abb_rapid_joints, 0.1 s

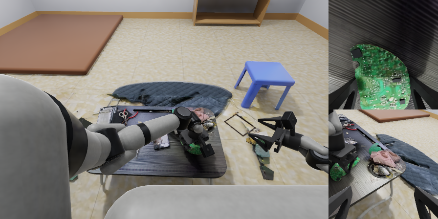R joints -2 86 -40 -101 46 -43 -23, 442 -291 165, 67 69 -28, 74 -66 15, 79. L joints -28 6 -58 -72 -64 -12 -75, 461 -67 12, 0 0 -100, -43 90 0, 66. Torso joints 200. Base. Camera 61 59 656, 70 0 -71, 0 -100 0
T_ROB_R: MoveAbsJ [-2.0,86.0,-39.5,-100.6,45.9,-42.5,-23.3], vmax, fine, tool0;
T_ROB_R: g_MoveTo 79.1;
T_ROB_L: MoveAbsJ [-28.1,6.1,-57.7,-72.1,-63.7,-12.5,-74.9], vmax, fine, tool0;
T_ROB_L: g_MoveTo 65.7;
Set_torso [200.0];
Set_base [0.0,0.0,0.0];

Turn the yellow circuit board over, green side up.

T_ROB_R: g_MoveTo 80.3;
T_ROB_L: g_MoveTo 57.3;
